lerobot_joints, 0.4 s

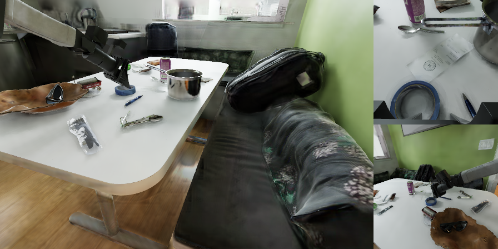R joints 22 147 122 -13 16 13, 616 211 53, 80 3 -59, 2 -100 -1, 44. Camera 190 -508 299, 68 55 -48, 65 -76 4
{"j1.pos": 22.2, "j2.pos": 146.8, "j3.pos": 121.6, "j4.pos": -13.1, "j5.pos": 16.2, "j6.pos": 13.2, "grip.pos": 59}

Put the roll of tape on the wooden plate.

{"j1.pos": 21.4, "j2.pos": 152.8, "j3.pos": 128.2, "j4.pos": -12.9, "j5.pos": 15.4, "j6.pos": 12.5, "grip.pos": 59}
